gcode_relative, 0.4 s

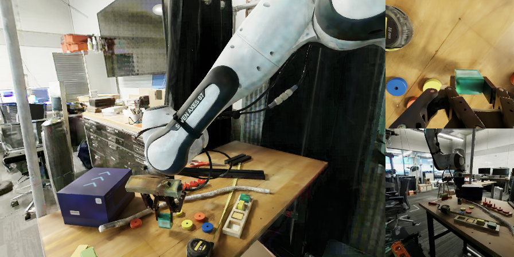R 559 167 54, 2 0 -100, 83 56 2, 37. Camera 93 461 471, 71 -65 -25, -68 -73 -5

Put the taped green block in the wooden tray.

G91 G1 X-21.2 Y-25.0 Z9.1 A0.0 B0.3 C12.6 S0.5
